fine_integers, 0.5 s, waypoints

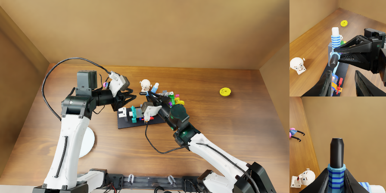R 355 28 296, 78 63 -7, 37 -35 86, 20. L 319 102 361, 38 -82 -42, -88 -47 11, 31. Camera 12 40 895, 49 1 -87, 3 -100 0
35522,2815,29624,13950,16200,19522,2027,31892,10191,36123,19423,-10757,11449,3078

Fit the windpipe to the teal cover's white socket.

34732,2395,32424,12620,16131,20036,975,31946,10174,36121,19437,-10772,11448,3026
